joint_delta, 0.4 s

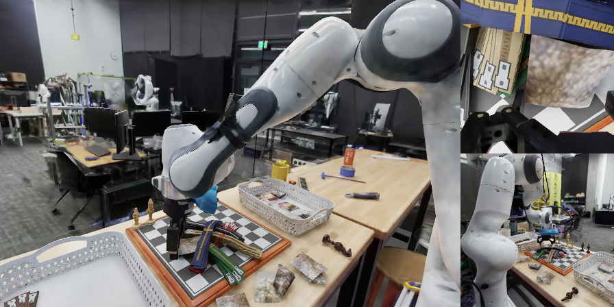R joints 9 17 14 -122 -5 139 -23, 532 223 29, 0 0 -100, -75 66 0, 82. Camera 58 498 443, 70 -67 -24, -68 -73 6

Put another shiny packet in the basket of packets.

R510511491507498506505499
